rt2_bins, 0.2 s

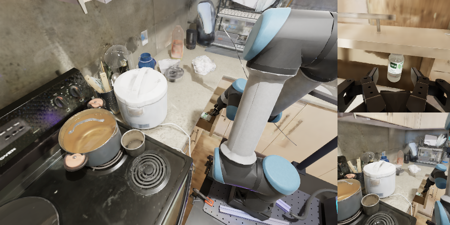R 296 -388 144, 31 -18 -93, 0 98 -19, 58. Camera 222 343 885, 32 -58 -75, -88 -48 0

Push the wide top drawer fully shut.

0 119 130 142 126 131 127 80
